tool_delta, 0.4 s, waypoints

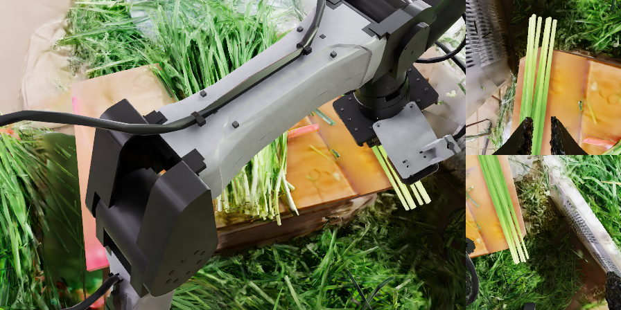R 279 379 262, 1 89 46, 100 0 -2, 94. L 153 528 282, 28 96 3, -88 27 -38, 15. Camera 688, -9 89 44, 99 10 0

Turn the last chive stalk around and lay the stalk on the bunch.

R500500500 L491509493499496494501
